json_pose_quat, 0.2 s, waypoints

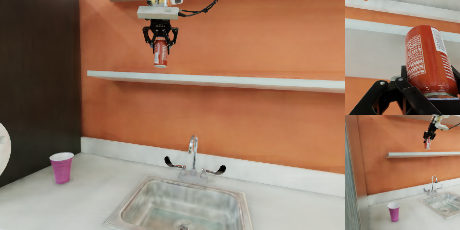R 646 -85 600, 52 9 -85, -18 98 0, 58. Camera -95 -344 450, 96 25 -15, 26 -96 6
{"arm": {"position": [0.646, -0.085, 0.600], "rotation": [0.275, -0.089, 0.957, 0.023], "gripper": 0.058}}

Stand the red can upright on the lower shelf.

{"arm": {"position": [0.697, -0.087, 0.603], "rotation": [0.274, -0.098, 0.956, 0.035], "gripper": 0.018}}
